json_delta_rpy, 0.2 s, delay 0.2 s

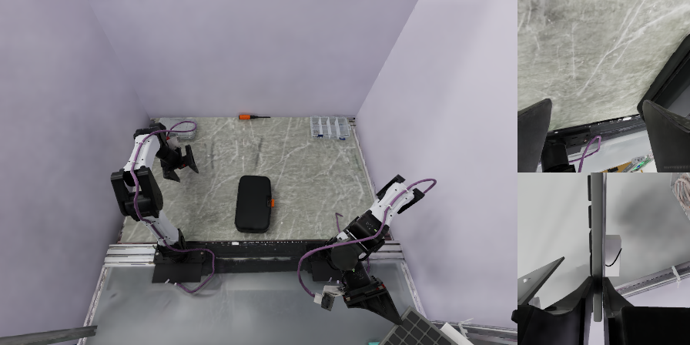R -215 -312 335, -92 -34 -18, 29 -30 -91, 9. L 303 293 127, 11 -34 -93, 25 -90 36, 88. Camera -187 13 955, 51 -2 -86, -2 -100 2

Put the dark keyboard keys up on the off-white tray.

{"right": {"position": {"x": -17.1, "y": -10.9, "z": -2.8}, "rotation": {"roll": 0.4, "pitch": -0.4, "yaw": -0.5}, "grip": 0.00}, "left": {"grip": 1.00}}
